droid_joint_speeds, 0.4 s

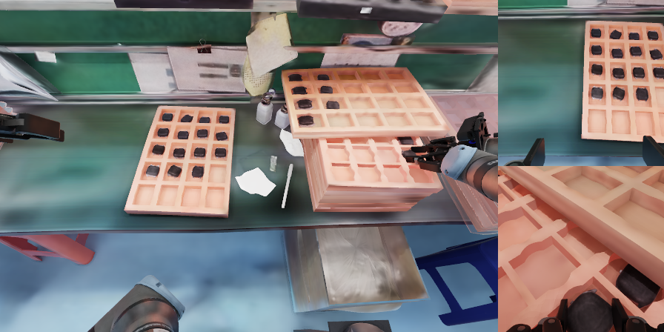R joints -119 -104 -115 -36 134 -70, 506 -525 178, 49 52 -70, 73 -69 0, 45. L joints -43 -53 -111 -85 70 42, 378 371 428, 49 0 -87, 1 -100 0, 88. Camera 83 1 774, 54 -3 -84, -3 -100 2

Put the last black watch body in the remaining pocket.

[0.00, 0.00, -0.03, 0.03, 0.00, 0.01, 0.49, 0.00, 0.00, 0.00, 0.00, 0.00, 0.00, 0.00]
